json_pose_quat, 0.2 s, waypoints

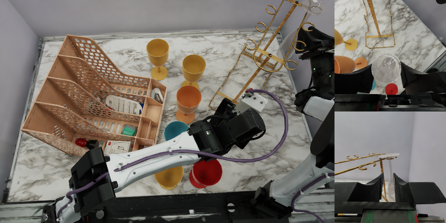R 491 -465 287, 91 9 41, 13 -99 -6, 28. L 243 -226 156, 59 -54 -60, -66 -75 2, 71. Camera 17 -9 797, 40 -1 -92, -5 -100 -1
{"right": {"position": [0.491, -0.465, 0.287], "rotation": [0.072, -0.541, -0.009, -0.838], "gripper": 0.028}, "left": {"position": [0.243, -0.226, 0.156], "rotation": [0.166, 0.839, -0.314, 0.413], "gripper": 0.071}}

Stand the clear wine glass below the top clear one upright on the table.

{"right": {"gripper": 0.029}, "left": {"position": [0.239, -0.222, 0.150], "rotation": [0.153, 0.840, -0.326, 0.407], "gripper": 0.030}}
